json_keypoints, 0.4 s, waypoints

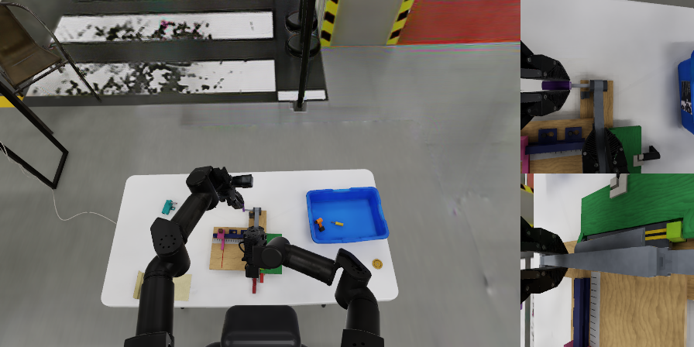R 497 21 77, 57 -1 -82, 2 100 0, 18. L 597 87 112, -1 -33 -94, -100 2 0, 14. Camera 55 -30 1339, 49 2 -87, 1 -100 -2
{"right": {"points": [428.0, 22.1, 175.6, 496.4, 1.5, 77.3, 497.2, 39.6, 77.2]}, "left": {"points": [597.6, 126.3, 225.6, 579.9, 87.2, 112.3, 613.4, 86.5, 112.3]}}

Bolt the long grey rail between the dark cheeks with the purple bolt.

{"right": {"points": [428.0, 22.0, 175.4, 496.6, 10.5, 77.1, 497.0, 30.4, 77.1]}, "left": {"points": [596.9, 121.9, 225.7, 586.1, 82.2, 112.5, 606.1, 81.6, 112.6]}}
